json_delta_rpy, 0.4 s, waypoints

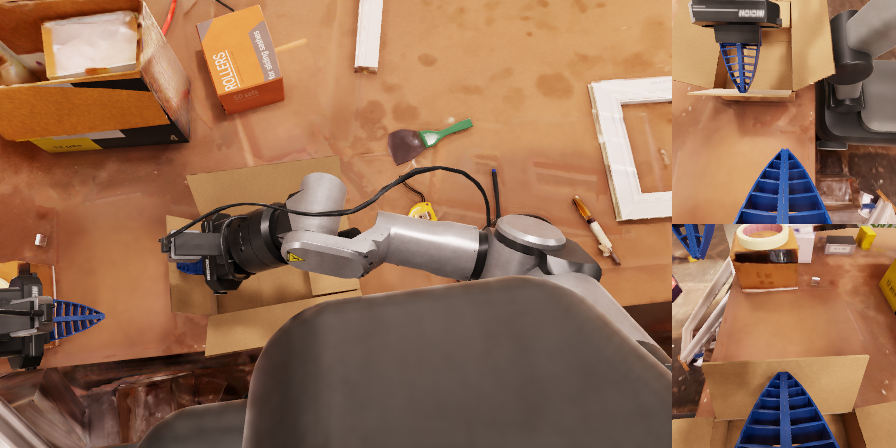R 280 239 118, 2 80 -59, 100 -2 0, 0. L 207 356 191, 1 -64 -77, -100 -3 1, 0. Camera 124 9 906, 23 -3 -97, -14 -99 0

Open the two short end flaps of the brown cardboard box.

{"right": {"position": {"x": -1.5, "y": 2.7, "z": -0.1}, "rotation": {"roll": -2.4, "pitch": -1.1, "yaw": 1.5}}, "left": {"position": {"x": -0.1, "y": 0.2, "z": -0.2}, "rotation": {"roll": 0.1, "pitch": 0.0, "yaw": 0.0}}}
